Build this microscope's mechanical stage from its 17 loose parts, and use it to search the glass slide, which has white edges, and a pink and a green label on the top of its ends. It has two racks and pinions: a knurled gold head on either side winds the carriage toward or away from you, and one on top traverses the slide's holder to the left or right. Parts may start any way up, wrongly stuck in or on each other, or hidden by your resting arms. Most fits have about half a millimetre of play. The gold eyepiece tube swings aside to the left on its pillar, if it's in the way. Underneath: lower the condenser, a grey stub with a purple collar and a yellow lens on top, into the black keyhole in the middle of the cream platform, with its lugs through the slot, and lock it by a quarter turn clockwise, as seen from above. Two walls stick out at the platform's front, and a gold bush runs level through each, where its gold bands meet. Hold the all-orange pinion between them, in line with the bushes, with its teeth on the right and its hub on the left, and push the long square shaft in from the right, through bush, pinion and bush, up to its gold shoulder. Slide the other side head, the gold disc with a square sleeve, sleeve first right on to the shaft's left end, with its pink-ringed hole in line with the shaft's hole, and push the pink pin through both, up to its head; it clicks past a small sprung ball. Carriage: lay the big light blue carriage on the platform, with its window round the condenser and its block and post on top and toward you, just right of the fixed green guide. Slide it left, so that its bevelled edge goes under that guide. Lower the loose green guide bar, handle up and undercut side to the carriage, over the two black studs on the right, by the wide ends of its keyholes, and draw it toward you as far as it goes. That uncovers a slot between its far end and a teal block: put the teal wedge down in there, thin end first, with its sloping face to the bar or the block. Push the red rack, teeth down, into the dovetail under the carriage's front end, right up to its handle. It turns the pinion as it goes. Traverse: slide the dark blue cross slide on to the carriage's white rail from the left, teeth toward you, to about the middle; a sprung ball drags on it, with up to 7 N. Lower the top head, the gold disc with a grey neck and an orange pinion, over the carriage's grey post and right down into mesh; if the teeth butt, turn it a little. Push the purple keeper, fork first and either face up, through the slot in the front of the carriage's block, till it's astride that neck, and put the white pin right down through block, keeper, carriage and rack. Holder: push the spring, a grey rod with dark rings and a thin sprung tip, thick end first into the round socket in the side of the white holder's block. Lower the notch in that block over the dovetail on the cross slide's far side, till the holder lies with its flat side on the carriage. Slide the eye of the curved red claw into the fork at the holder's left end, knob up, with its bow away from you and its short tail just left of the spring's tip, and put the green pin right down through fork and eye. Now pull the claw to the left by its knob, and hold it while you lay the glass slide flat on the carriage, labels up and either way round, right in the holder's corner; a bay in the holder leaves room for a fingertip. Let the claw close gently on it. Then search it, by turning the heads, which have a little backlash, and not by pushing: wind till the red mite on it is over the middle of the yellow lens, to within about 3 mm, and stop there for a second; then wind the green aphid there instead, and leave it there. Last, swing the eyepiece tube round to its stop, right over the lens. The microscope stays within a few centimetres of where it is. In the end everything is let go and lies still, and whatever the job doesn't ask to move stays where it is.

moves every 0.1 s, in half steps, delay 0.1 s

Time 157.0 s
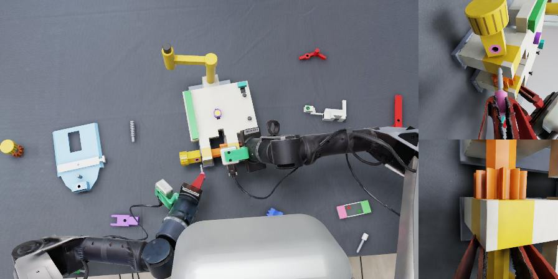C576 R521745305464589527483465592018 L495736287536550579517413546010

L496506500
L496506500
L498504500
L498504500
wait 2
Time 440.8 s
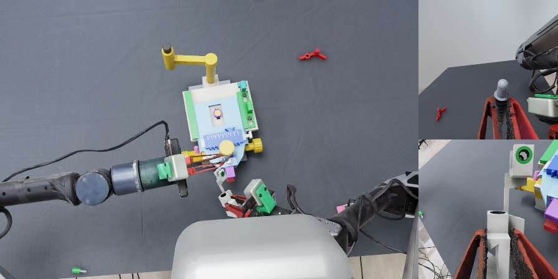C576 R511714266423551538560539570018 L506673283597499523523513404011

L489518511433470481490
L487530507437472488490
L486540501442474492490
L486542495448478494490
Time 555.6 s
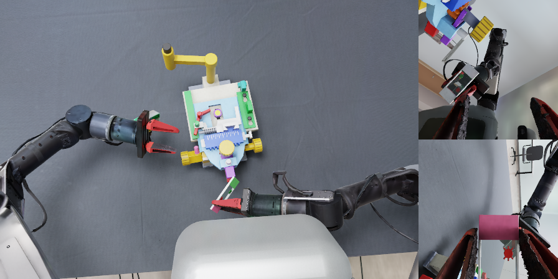C576 R505714266409540508462409518033 L481712304597497478513426566055

L517516519485508521500
L518520523482508527500
L522520530482508531500
L522520534480506535500
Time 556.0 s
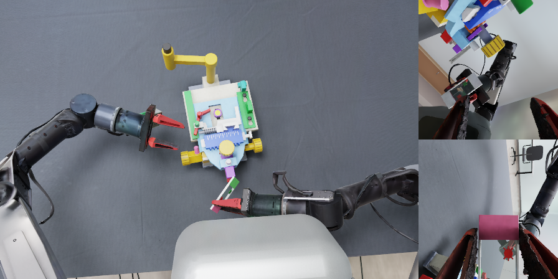C576 R505714266409540508462409518033 L484716308596511473528439574055

L521518538477502537500
L521518540477500539500
L519516543479496541500
L517514545481494539500
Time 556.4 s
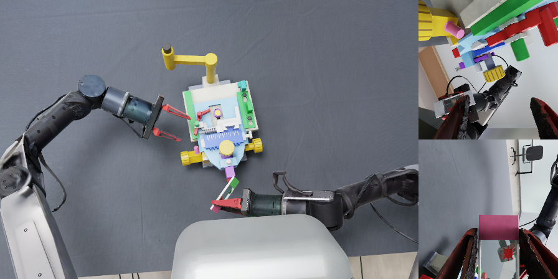C576 R505714266409540508462409518033 L486722316589534469542467584055

L515510545481492537500
L513510543483488537500
L511506539486488533500
L508502535488488527500
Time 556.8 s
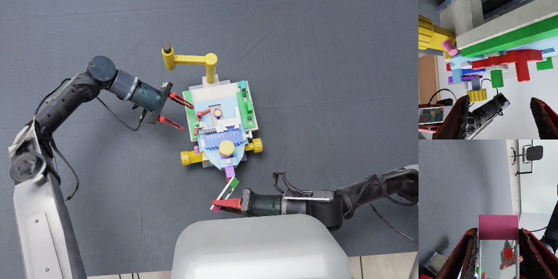C576 R505714266409540508462409518033 L487725323581550470541488590055

L506502530490490523500
L507500521493492518500
L505500512497496510500
L502500506
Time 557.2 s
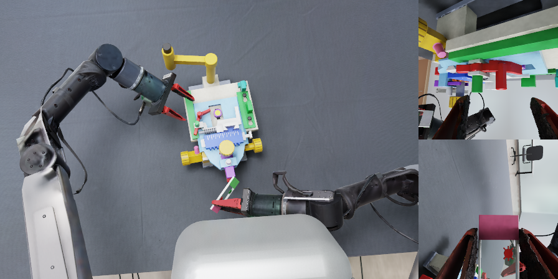C576 R505714266409540508462409518033 L487726328575560471536500593055

hold
hold
hold
hold
L504502498500500500463
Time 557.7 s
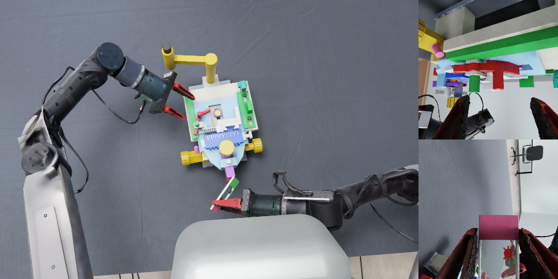C576 R505714266409540508462409518033 L488726329575560472535500594055

L506504498498500500463
L508506499498500502477
L508508497498500500495
L508508497
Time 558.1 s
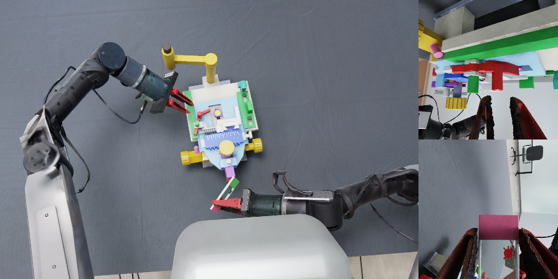C576 R505714266409540508462409518033 L488726329574561471535501594019

L506508498
L506508496
L506508496
L506508496
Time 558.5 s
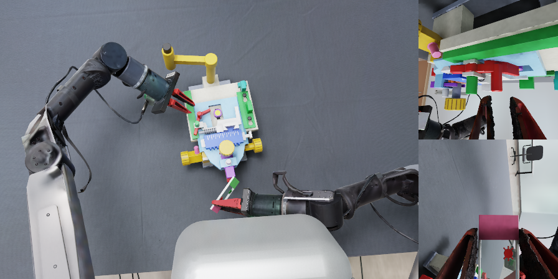C576 R505714266409540508462409518033 L489726329574561471536501593019

L506508496
L506510496
L506510494
L508510497498500500500
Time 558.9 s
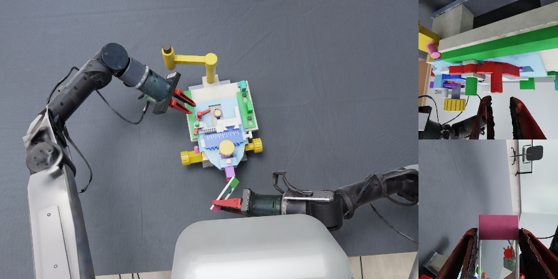C576 R505714266409540508462409518033 L490727329574560471535501594019

L506510496
L508510495
L504510494
L504508494
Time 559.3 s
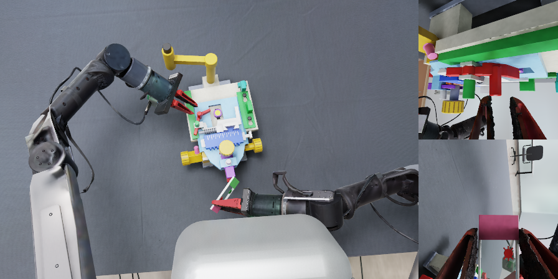C576 R505714266409540508462409518033 L491728329574560471536501593019

L504508496
L502506496
L504506496
L500506498
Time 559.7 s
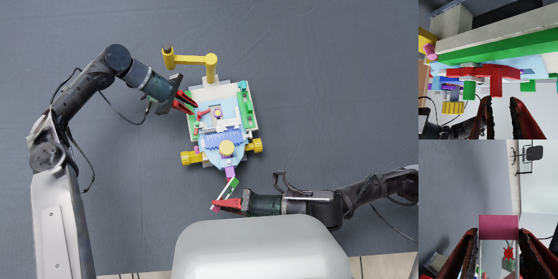C576 R505714266409540508462409518033 L491728329574560471536502593019

L500506498
hold
hold
hold
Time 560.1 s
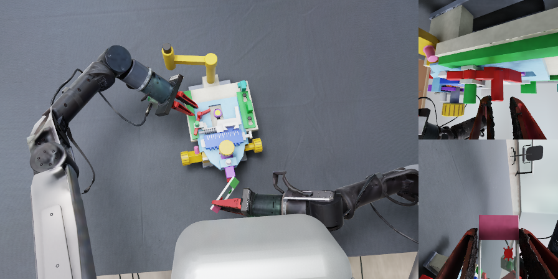C576 R505714266409540508462409518033 L491729328574560471535502593019

hold
L502502498
L506504498
L506504496
L506504496
L508504495
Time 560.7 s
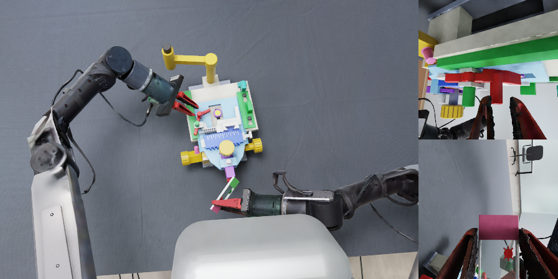C576 R505714266409540508462409518033 L491729328574560471535502594019

L508502495
L506502494498502500500
L504502496
L506502496
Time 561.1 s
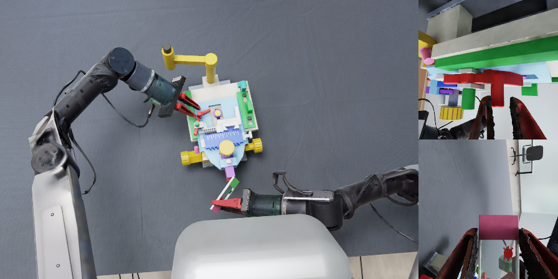C576 R505714266409540508462409518033 L493730328574560471535502593019

L504504498
L504504498
L504504496
L504504496
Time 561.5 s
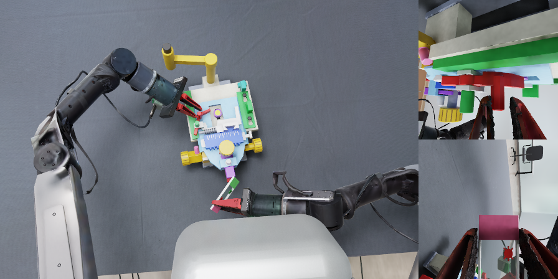C576 R505714266409540508462409518033 L494730327574560470536502593019

L504502498
L506502496
L506502498
L504502496
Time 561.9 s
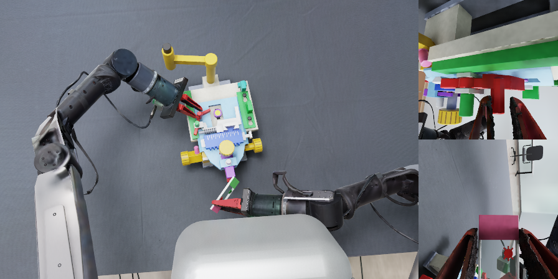C576 R505714266409540508462409518033 L494731327574560470536502593019

hold
hold
hold
L500500498498500500481
L500500500498500500481
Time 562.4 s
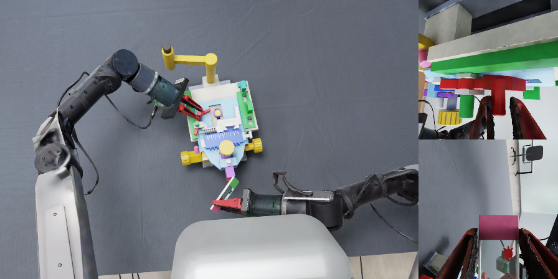C576 R505714266409540508462409518033 L494731327574560470536503593012

L500498500498500500489
L502498500500500500490
L502500500500500500490
L496500500500490500490
L494500498502482500490
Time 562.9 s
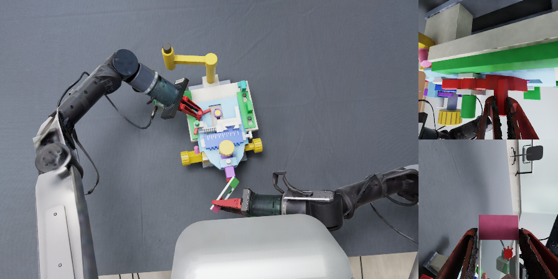C576 R505714266409540508462409518033 L494731327574560471534503594012

L488500499504478500490
L486500499502486500490
L486500499502484500490
L488500501500478500490
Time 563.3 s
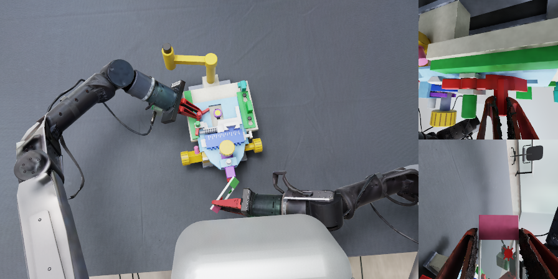C576 R505714266409540508462409518033 L494731327577561480523502597012

L488500499500478500490
L486502499502480500490
L486500499502480500490
L486500499500480500490
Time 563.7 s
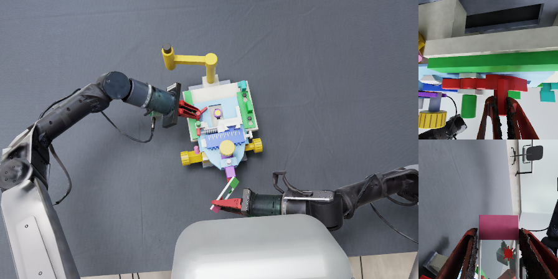C576 R505714266409540508462409518033 L493731327579561492508502600012

L488500499502486500490
L488500501502486500490
L490500501500482500490
L490500499500480500490
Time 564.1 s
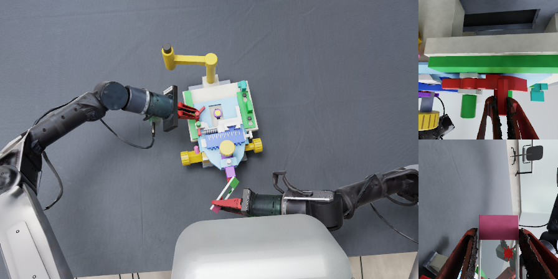C576 R505714266409540508462409518033 L492731326579561502495503600012

L490500499502484500490
L490500499502484500490
L490500499502482500490
L490500499502480498490
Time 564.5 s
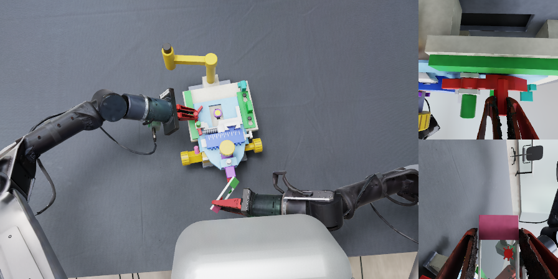C576 R505714266409540508462409518033 L491731326578561511485503599012

L490500499502486498490
L492500499502494500490
L494500500
L496500500
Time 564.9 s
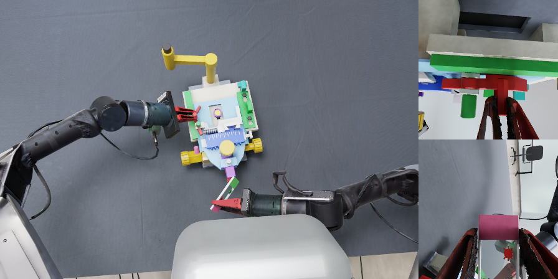C576 R505714266409540508462409518033 L490731326577561517477502597012

L496500500
L496500500
L496500502
hold
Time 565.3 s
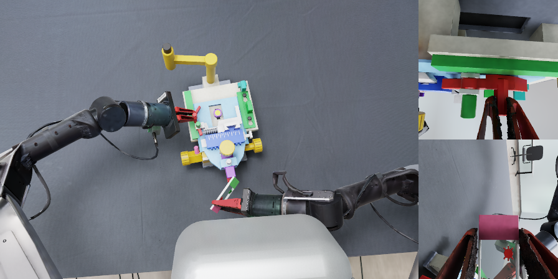C576 R505714266409540508462409518033 L490731326577561517477502597012

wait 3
R500502504
R499506518494502496490
R496508536491504489490
R492506554489508485490
R491502568485510481490
R491496576481512479490
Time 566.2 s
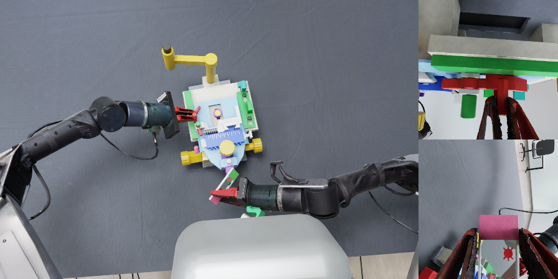C576 R504716272413548507455415527033 L490731326577561517477502597012

R492484586482516477490
R492472586482518477490
R492458584482518477490
R493448576481520479490
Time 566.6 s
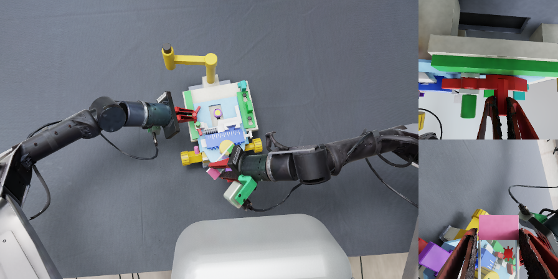C576 R504713287423563507446429546033 L490731326577561517477502597012

R493438568481520481490
R492434556483520483490
R493434546487518487490
R494440532489514489490
